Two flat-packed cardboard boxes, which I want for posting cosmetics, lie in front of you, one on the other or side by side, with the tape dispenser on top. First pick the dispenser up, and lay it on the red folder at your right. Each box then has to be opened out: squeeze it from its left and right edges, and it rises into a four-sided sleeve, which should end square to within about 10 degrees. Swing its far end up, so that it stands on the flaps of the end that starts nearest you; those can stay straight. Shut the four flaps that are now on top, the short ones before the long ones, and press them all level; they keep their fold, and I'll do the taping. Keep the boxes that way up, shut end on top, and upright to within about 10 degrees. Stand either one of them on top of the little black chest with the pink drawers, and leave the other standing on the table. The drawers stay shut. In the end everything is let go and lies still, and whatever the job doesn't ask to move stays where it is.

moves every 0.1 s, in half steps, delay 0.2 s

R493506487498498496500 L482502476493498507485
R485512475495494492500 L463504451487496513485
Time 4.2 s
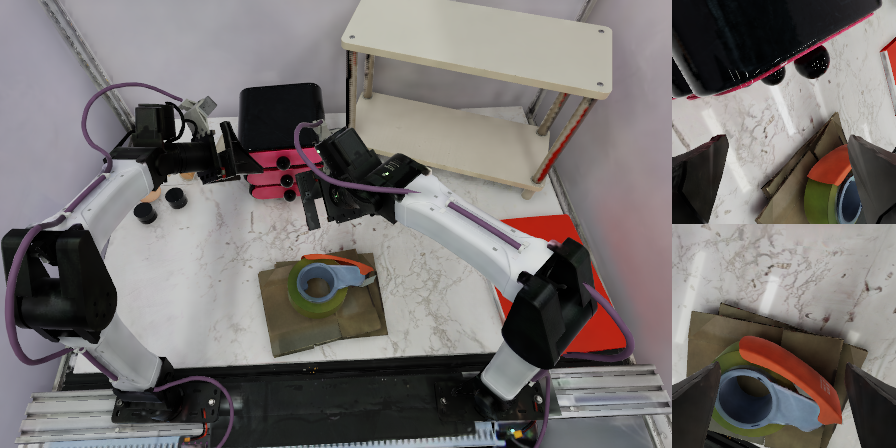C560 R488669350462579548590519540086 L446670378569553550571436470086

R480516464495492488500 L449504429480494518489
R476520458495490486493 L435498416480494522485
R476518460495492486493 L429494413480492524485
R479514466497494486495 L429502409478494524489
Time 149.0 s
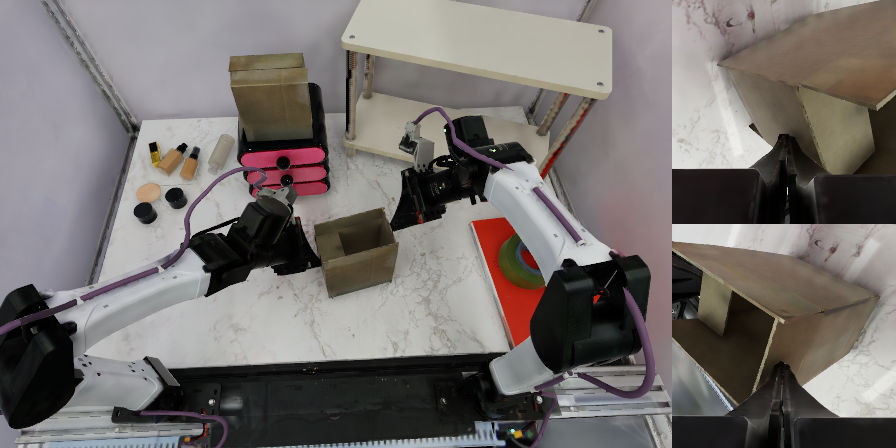C560 R517670344427567514564560548000 L482685333553571547583445488000

R477538490501508492500 L510478519505492493500
R483544496501508490500 L508480517504492496500
R492546497501508490500 L506482516504492496500
R498544498503508490500 L506484516504492496500
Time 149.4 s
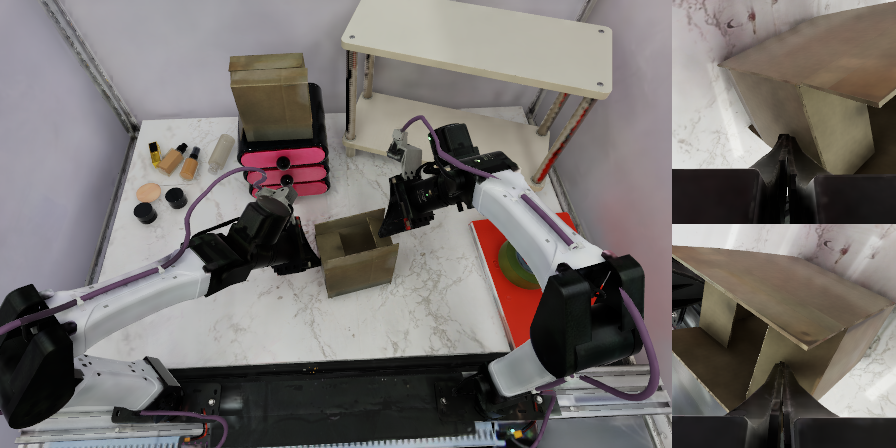C560 R512673342427568513564560548000 L482685333553571547583445489000

R502536500503508492500 L506484516504492496500
R504528500503508492500 L506484516504492496500
R508514501503506492500 L506484516504494496500
R508502501503504492500 L504484516504494496500
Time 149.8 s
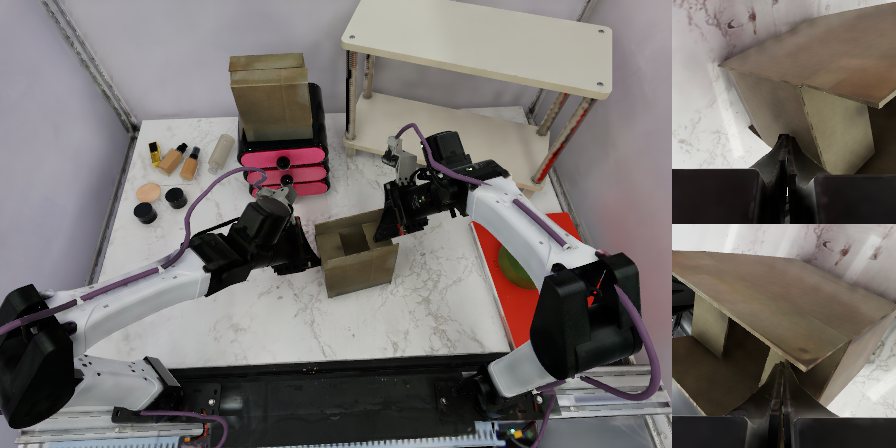C560 R510676342428568514565560547000 L482685333553571547583446489000

R510474503505504493500 L501482514504494496500
R511446505506504495500 L499482510504496496500
R511420505508504497500 L478468502
R515408505510504497500 L455458496
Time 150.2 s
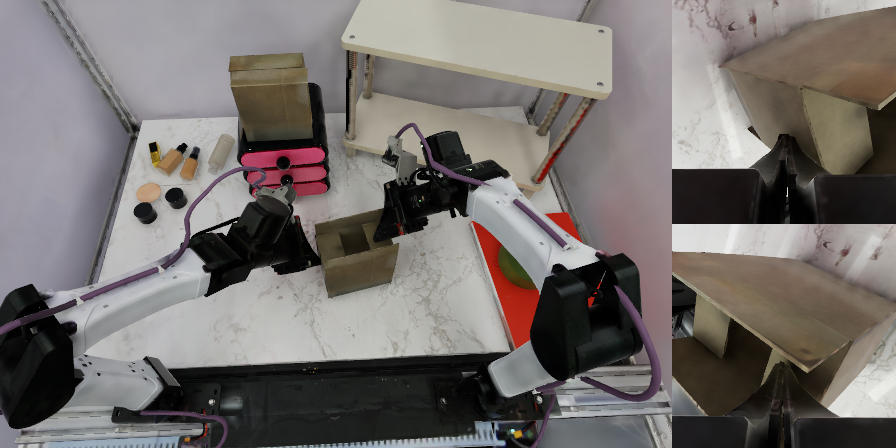C560 R510675342428568514566560546000 L482685334552570548583445490000

R517422486517508490500 L445428514506512499500
R517434470524514483500 L440412528508528501500
R516454454536522478514 L464410546511546505500
R511468451546530473507 L487422550509558507500
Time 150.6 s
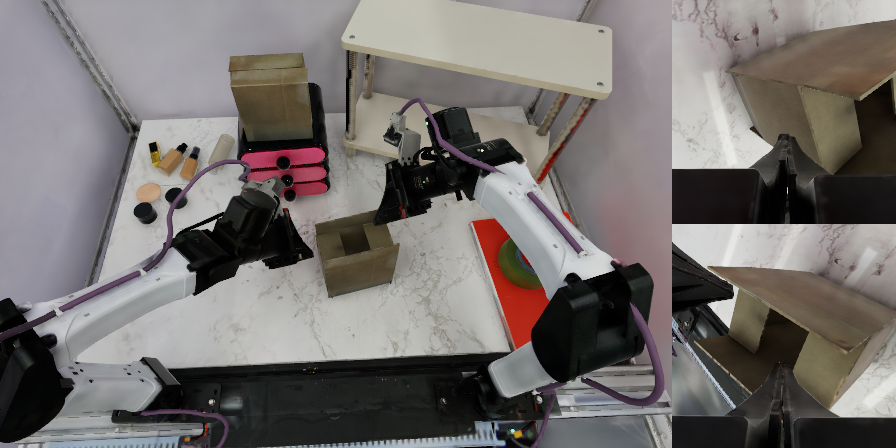C560 R510662343428567519566557549000 L478677337553567551582443490000

R507504445554544473522 L528466541499562510500
R504526455562556472514 L555502531491560509500
R503536466570568475533 L577522525487556507500
R502526480578576480521 L583522524484552506500
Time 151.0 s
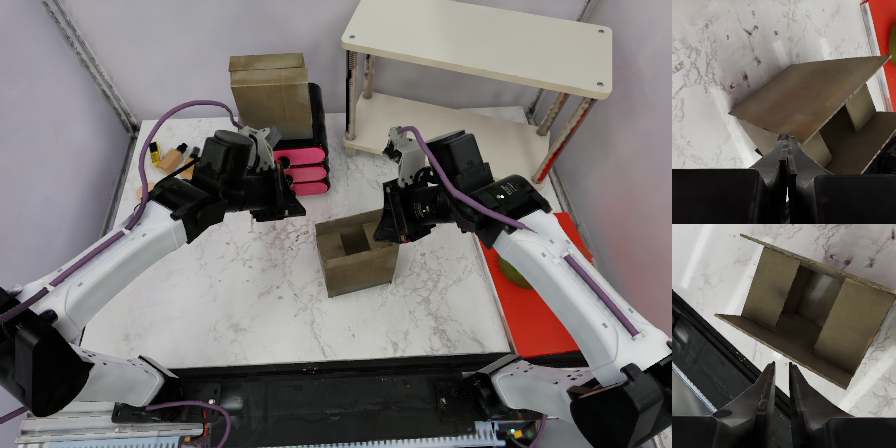C560 R509657330437568537574539556016 L478663351562564546578445471000

R507516491585584486533 L587512527488550503500
R512512495589590489520 L591506527488548501500
R521502508574580495514 L559506504490538501500
R528490519560566500500 L526506483490526501500
